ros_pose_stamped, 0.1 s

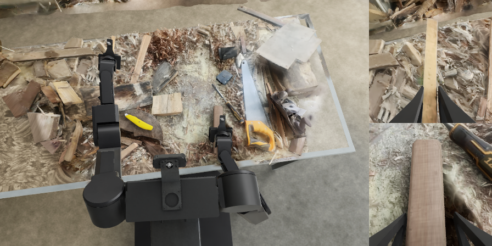R 329 -221 15, 60 -4 -80, -8 -100 -1, 66. L 706 300 131, 72 10 -69, -6 -98 -21, 19. Camera -18 -45 1292, 29 0 -96, -5 -100 -1
right_pose: {position: {x: 0.3293, y: -0.2215, z: 0.0150}, orientation: {x: 0.947, y: -0.038, z: 0.319, w: 0.007}}
right_gripper: {position: 0.0656}
left_pose: {position: {x: 0.7055, y: 0.2998, z: 0.1314}, orientation: {x: -0.917, y: 0.069, z: -0.384, w: 0.085}}
left_gripper: {position: 0.0188}

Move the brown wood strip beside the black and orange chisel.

right_pose: {position: {x: 0.3275, y: -0.2210, z: 0.0234}, orientation: {x: 0.947, y: -0.037, z: 0.320, w: 0.005}}
right_gripper: {position: 0.0664}
left_pose: {position: {x: 0.7009, y: 0.2928, z: 0.1300}, orientation: {x: -0.917, y: 0.075, z: -0.384, w: 0.078}}
left_gripper: {position: 0.0000}
